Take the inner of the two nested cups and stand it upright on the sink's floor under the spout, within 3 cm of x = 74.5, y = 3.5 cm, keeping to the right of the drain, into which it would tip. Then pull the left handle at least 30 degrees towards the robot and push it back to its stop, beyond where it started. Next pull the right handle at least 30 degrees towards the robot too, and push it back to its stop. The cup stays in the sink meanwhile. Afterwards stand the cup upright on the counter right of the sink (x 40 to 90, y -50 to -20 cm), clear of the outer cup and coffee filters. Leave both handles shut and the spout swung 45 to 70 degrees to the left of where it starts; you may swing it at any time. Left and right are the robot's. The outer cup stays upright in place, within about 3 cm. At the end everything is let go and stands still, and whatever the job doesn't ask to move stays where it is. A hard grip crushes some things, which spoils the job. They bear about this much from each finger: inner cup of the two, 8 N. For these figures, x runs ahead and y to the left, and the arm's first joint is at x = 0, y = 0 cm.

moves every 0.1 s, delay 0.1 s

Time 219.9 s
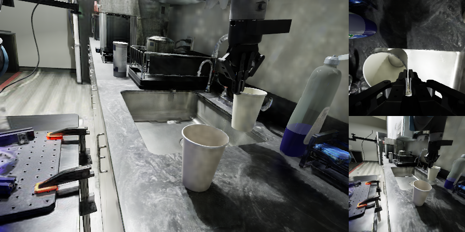C523 R547529371514599506410516459004

R520503436
R517504444
R511513464
R507521476
R503526490
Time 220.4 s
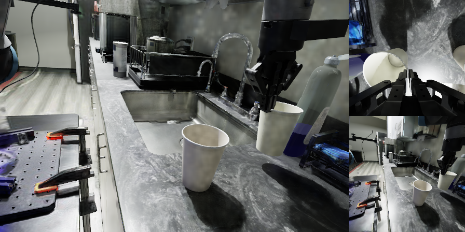C523 R553531350515599506410516459004

R501526495
R500522499
R500519499
R500512499
R499509499
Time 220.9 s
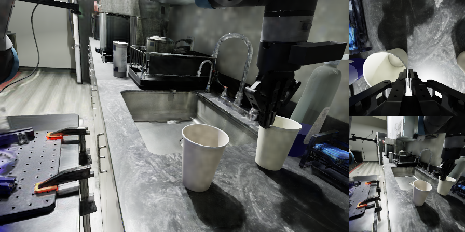C523 R554539348515599506410516459004

R499506499
R499506499
R499505499
R499505499
R499504500
R500503500
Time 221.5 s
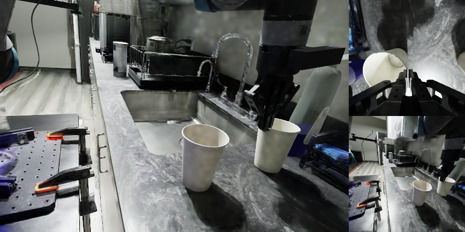C523 R554540348514599506410516459004

hold
hold
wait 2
R500501500500500500520
R500501500500500500520
R499495500500500500519
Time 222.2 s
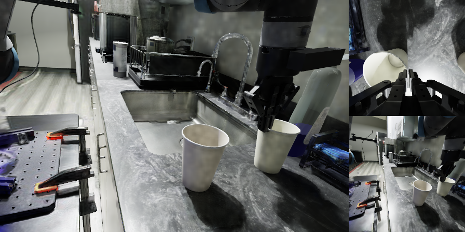C523 R554540348514599506410516459018

R499489500500500500506
R497472500
R495459500
R484450508500500499540
R475451515500500499540
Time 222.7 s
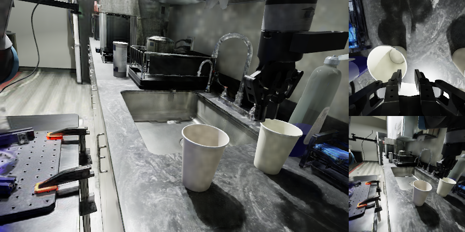C523 R551530348513599506410515459025

R469455520500500499540
R470459519500500499540
R477470515500500499534
R484478511500500499522
R492489506500500499509
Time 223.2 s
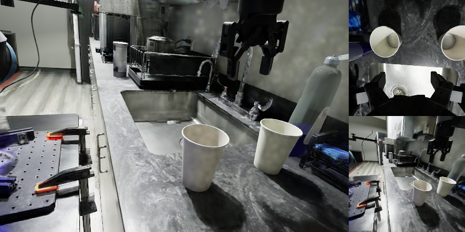C523 R541516355514599507410515459080

R496493503
R499496501
R499495501
R499495501
R499495501
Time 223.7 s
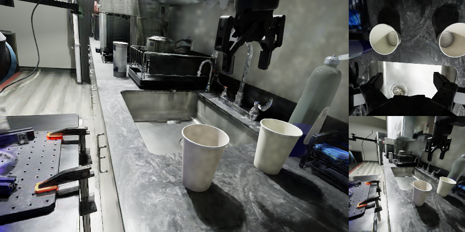C523 R539514356514599507410516459085

R500497501
hold
hold
hold
hold
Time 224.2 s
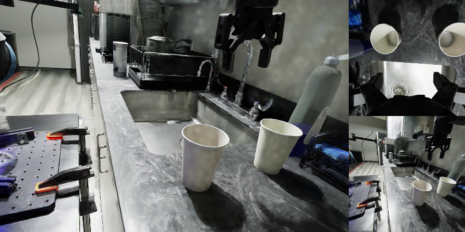C523 R539514356514599507410516459085

hold
hold
hold
hold
hold
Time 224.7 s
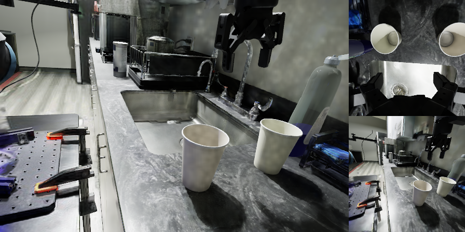C523 R539514356514599507410516459085

hold
hold
hold
hold
hold
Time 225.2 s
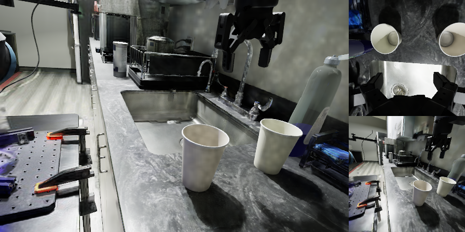C523 R539514356514599507410516459085

done
